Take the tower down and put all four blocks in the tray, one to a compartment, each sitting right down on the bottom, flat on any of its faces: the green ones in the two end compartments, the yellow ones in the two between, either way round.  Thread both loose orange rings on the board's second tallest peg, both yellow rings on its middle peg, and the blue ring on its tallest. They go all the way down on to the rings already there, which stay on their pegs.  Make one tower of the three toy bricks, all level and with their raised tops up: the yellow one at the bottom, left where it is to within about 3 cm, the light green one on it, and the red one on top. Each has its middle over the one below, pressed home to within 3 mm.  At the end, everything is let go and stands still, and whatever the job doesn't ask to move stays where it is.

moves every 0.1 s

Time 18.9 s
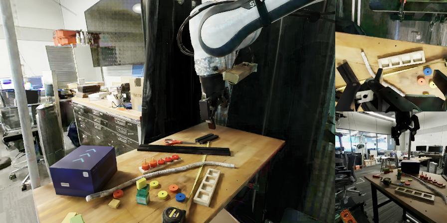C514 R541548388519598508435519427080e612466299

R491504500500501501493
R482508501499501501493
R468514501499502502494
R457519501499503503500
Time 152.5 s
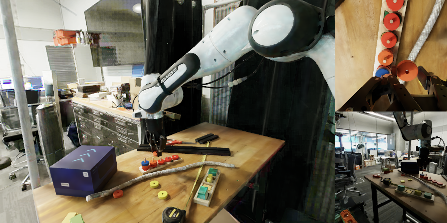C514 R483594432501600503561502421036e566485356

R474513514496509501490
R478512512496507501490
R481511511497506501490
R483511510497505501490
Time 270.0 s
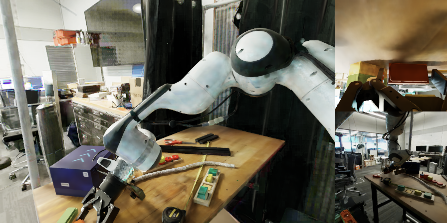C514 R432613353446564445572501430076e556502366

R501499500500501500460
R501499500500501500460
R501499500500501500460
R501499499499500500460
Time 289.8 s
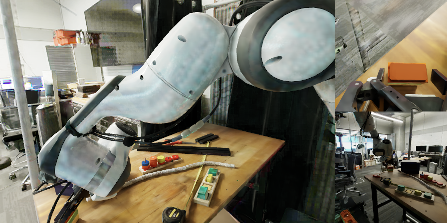C514 R416604364436577503504499600076e538493321

R502478498
R503469498499500498500
R503456497499500496504
R504446496498500493500
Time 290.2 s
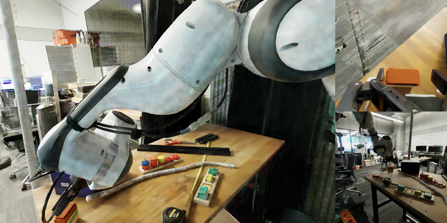C514 R415595364437577504503498600078e541489319

R505440495498501491500
R506438495497502490500
R507457495497502493500
R506477496498501496500
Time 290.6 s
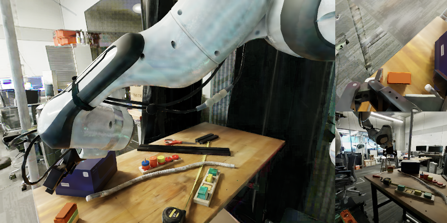C514 R416577364442582503503499600080e548483314

R504494497498501497500
R502504498
R500505498
R498502498
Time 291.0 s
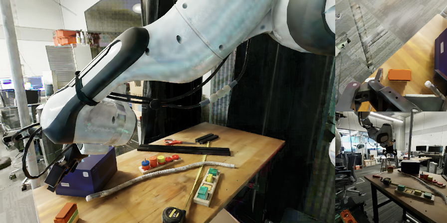C514 R417577363444583502504500600080e549482314

R497501498
R496500500
R496500501
R496500502
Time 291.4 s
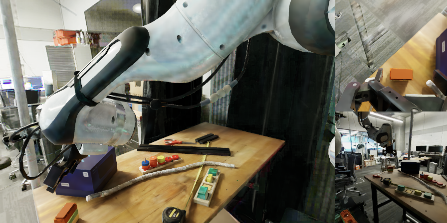C514 R418577363444583502504500600080e549482313

R496500502
R496500502
R497500501
R498500501
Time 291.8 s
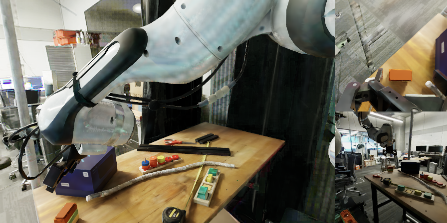C514 R417577363444583502504500600080e549482313

hold
hold
hold
hold
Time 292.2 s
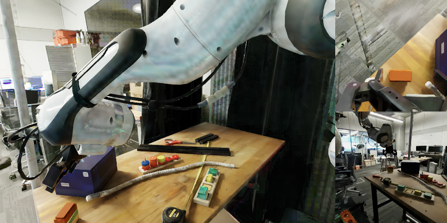C514 R417577363444583502504500600080e548482313

hold
hold
hold
hold
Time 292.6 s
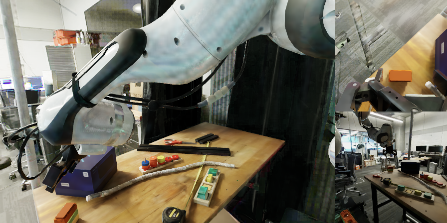C514 R417577363444583502504500600080e548482313

hold
hold
hold
hold
